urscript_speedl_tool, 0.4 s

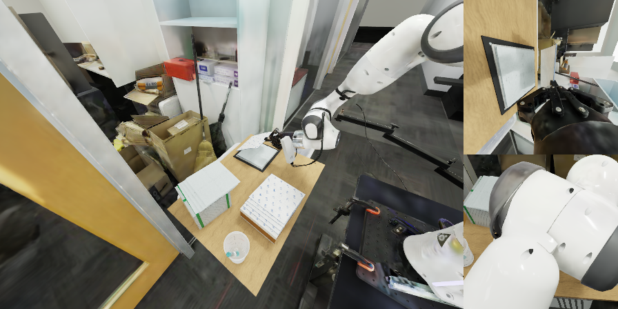R 168 580 699, -72 42 56, -33 -91 26, 2. Camera 753, -4 70 71, 100 5 0

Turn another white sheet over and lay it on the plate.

speedl(in_tool([0.001, -0.001, 0.000, 0.00, 0.00, 0.00]), a=5)
rq_move(255)
